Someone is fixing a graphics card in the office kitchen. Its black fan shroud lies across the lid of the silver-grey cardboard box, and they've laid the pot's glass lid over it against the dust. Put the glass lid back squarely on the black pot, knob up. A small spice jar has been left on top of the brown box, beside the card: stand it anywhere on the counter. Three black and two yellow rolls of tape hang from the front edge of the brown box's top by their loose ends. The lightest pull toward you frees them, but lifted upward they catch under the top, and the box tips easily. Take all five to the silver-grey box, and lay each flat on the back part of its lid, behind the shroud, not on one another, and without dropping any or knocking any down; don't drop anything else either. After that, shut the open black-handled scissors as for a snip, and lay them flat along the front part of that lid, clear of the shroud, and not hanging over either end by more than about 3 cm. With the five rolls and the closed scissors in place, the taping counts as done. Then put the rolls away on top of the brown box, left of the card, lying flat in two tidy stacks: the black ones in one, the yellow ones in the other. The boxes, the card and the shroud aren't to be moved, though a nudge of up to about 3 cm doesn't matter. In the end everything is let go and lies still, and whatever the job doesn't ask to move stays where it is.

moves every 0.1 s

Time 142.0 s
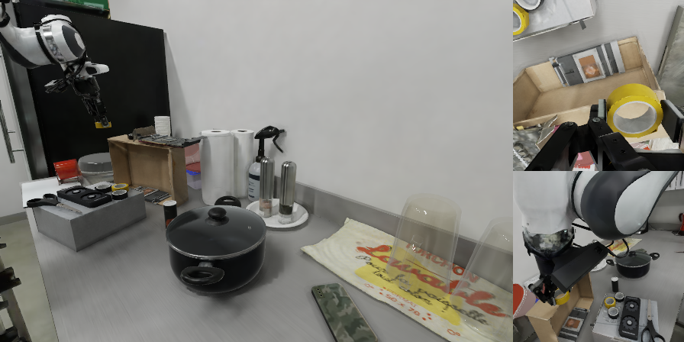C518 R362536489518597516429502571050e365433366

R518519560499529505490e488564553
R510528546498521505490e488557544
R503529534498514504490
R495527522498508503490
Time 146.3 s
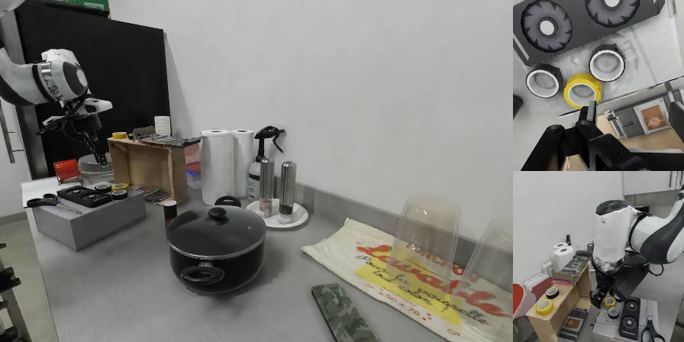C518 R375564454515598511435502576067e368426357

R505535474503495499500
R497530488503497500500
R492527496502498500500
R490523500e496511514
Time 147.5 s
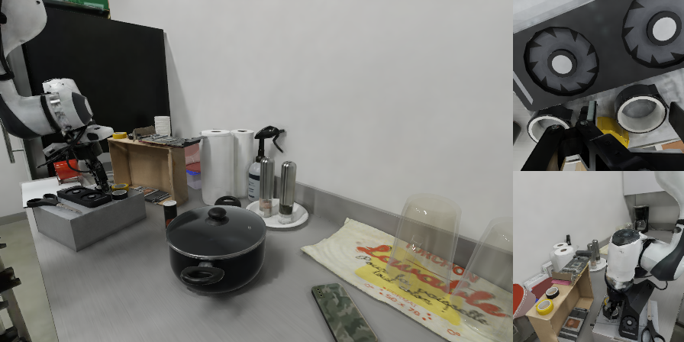C518 R377583446515598511432502574067e369434365

R495501505503499500500
R494500505503499500500
R494500504503499500500
R495501503
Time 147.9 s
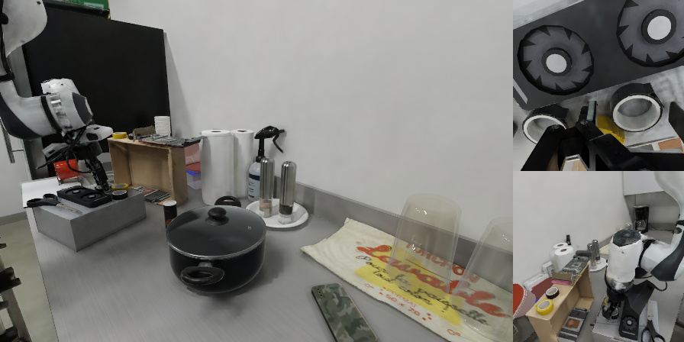C518 R377583447516598513432501573067e369434365

R497501501
R498501500
hold
hold
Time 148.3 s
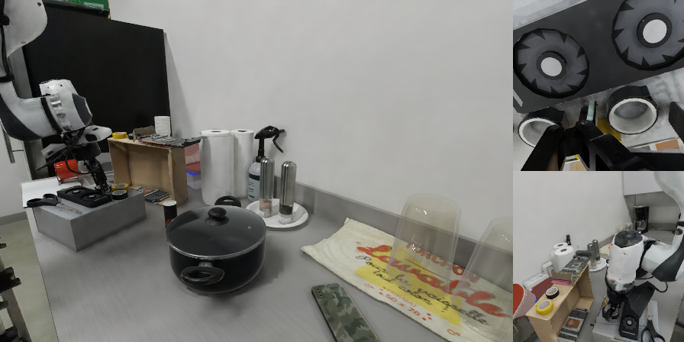C518 R376584448515598514432500573067e369434366

hold
hold
R500500500500500500460
R500500500500500500460
R500500500500500500460
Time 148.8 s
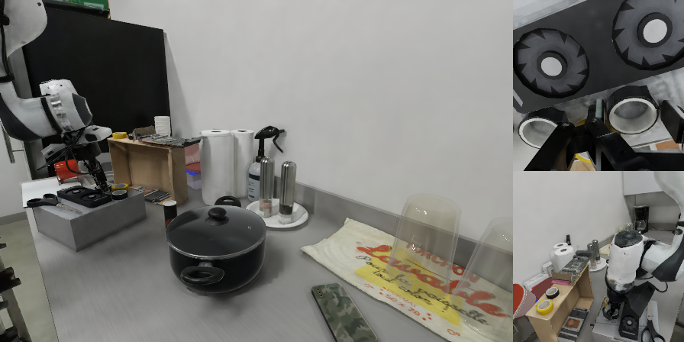C518 R376584448515598514432500573050e369434366

R500500500500500500460
R500500500500500500460
R500500500500500500460
R500488500500500500460
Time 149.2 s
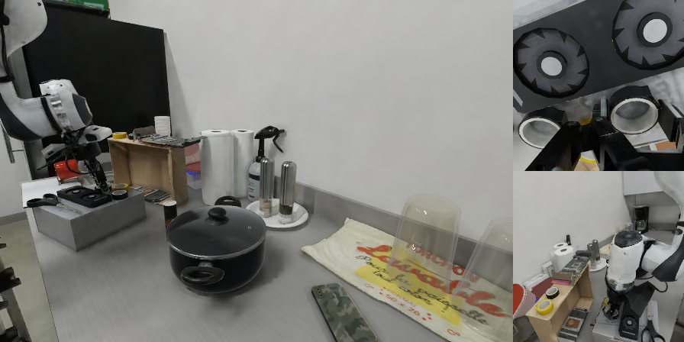C518 R376584448515598514432500573046e369434365

R500476500
R498455506500501500490
R497437511499502500490
R495425519498504500490
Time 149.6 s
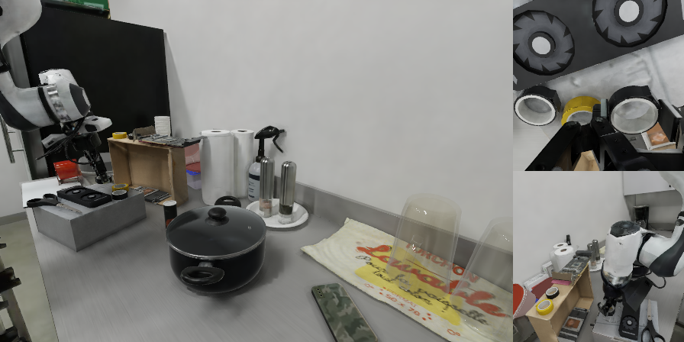C518 R375574452515598516433498574046e368430362

R492419525497505500490
R489419531497505500490
R487422534496505500490
R491430540496505501490
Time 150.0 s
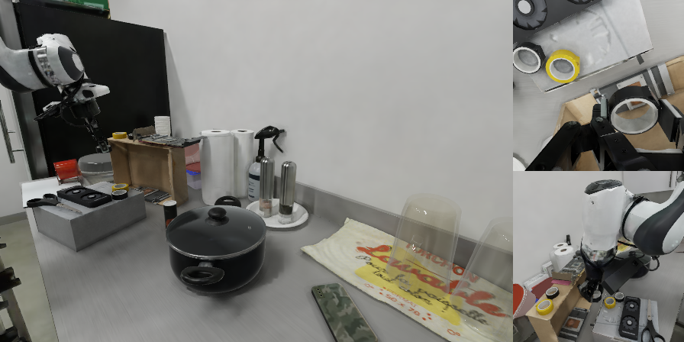C518 R372553462518597516437499578046e364424356

R494436546496506502490
R504455556496506503490
R512472565496506503490
R516493567496505504490
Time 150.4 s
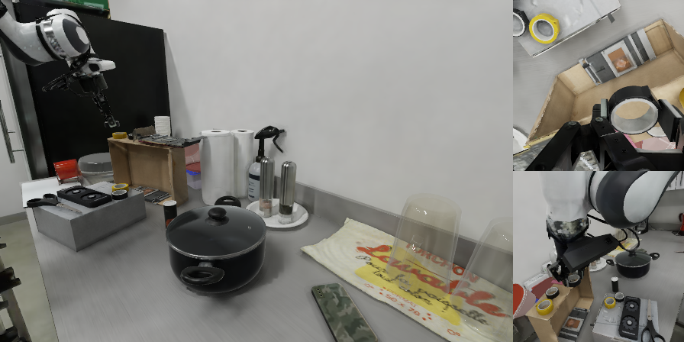C518 R374534477521597515443500582046e363425357

R519508567496505505490
R518516558496504505490
R515517551496503505490
R508520537496501504490
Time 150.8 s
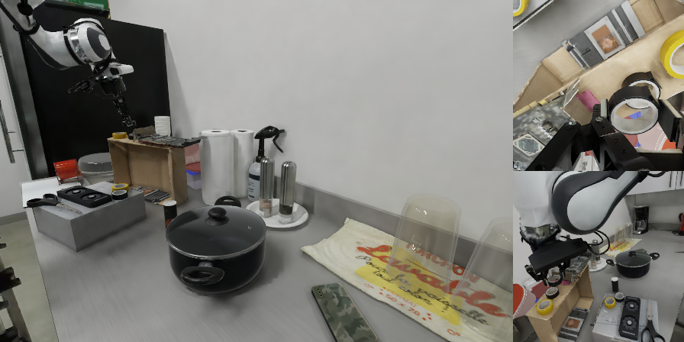C518 R381536496521597513448499586046e366440371

R503521526496500504490
R499521514497499503490
R498520507497499503490
R498513502497499503490
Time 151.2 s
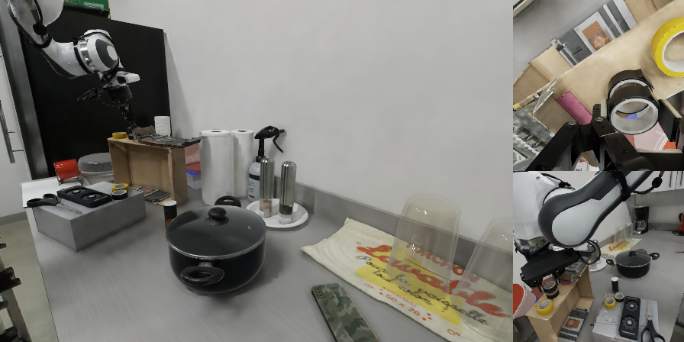C518 R382542501520597512449499586046e366448377

R498506500497499502490
R498501500498499502490
R498499499498499502490
R498499498497498502490
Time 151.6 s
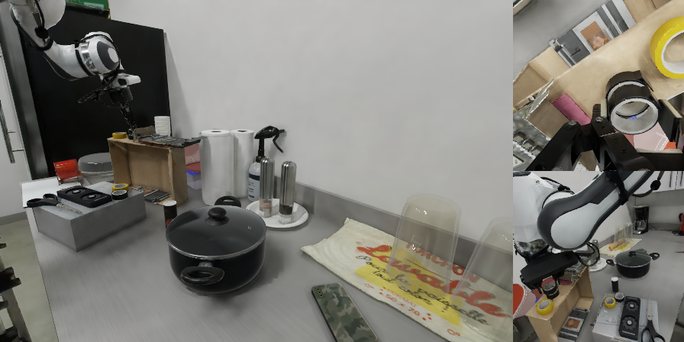C518 R382543502520597512449499586046e366449377

R498499497497499502490
R497500497497499502490
R496501497498499502490
R497501498
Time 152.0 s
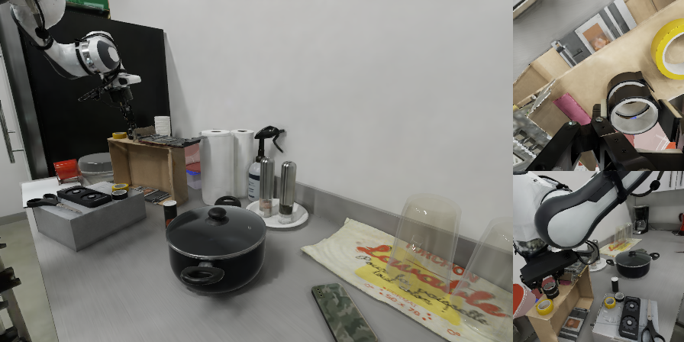C518 R382543501519598511448501586046e366449378

R498501499
hold
hold
hold
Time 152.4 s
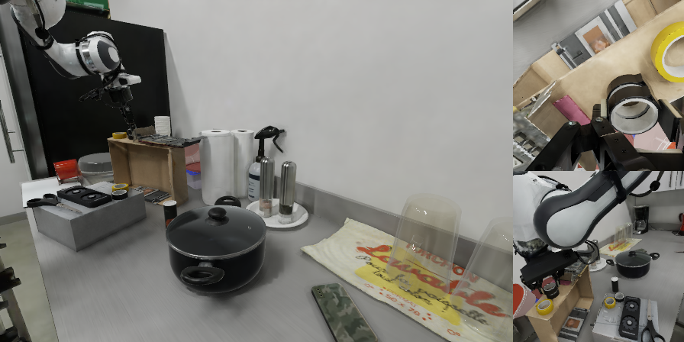C518 R382543501518598510448501585046e366450378

hold
R500501500
R501502500
R501504500
R501504500
R501504500
R501502501
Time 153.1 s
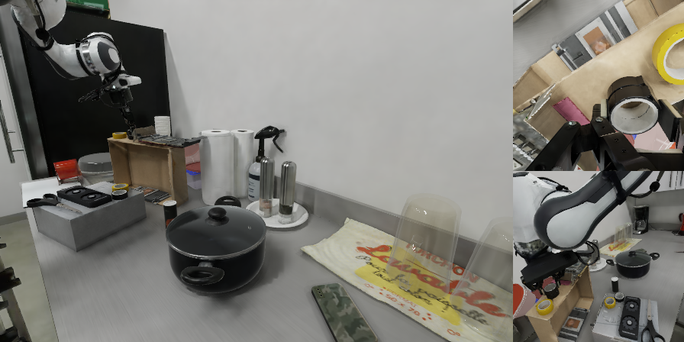C518 R381544501518598510448501585046e366450378

R501502501501500500518
R501502501501500500518
R501490500501500500518
R501478500501500500512
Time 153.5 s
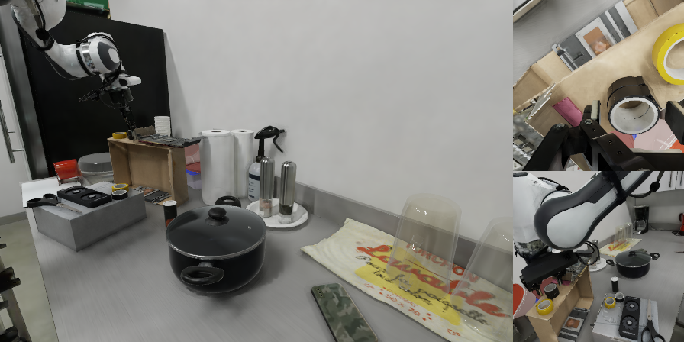C518 R382544501518598510448501585063e366449378

R493474481501492500500
R483473460500483500500
R473480435499474500500
R469488416500469500500
